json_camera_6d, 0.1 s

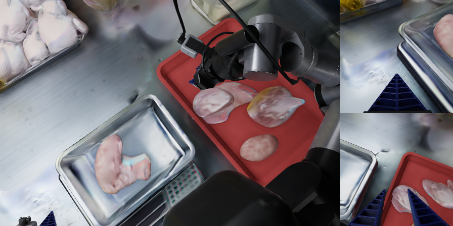R 71 -108 851, -46 5 89, 48 -83 30, 45. L -326 280 824, -11 -56 82, 99 -11 5, 0. Camera 1026, 0 -33 -94
{"right": {"position": [0.071, -0.108, 0.851], "rotation": [-0.751, -0.558, -0.354, 0.475, -0.828, 0.296], "gripper": 0.045}, "left": {"position": [-0.326, 0.280, 0.824], "rotation": [-0.067, -0.819, -0.570, 0.992, -0.115, 0.049], "gripper": 0.000}}

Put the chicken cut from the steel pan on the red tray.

{"right": {"position": [0.068, -0.094, 0.847], "rotation": [-0.773, -0.532, -0.345, 0.445, -0.843, 0.301], "gripper": 0.044}, "left": {"position": [-0.324, 0.272, 0.819], "rotation": [-0.031, -0.823, -0.567, 0.997, -0.064, 0.039], "gripper": 0.000}}
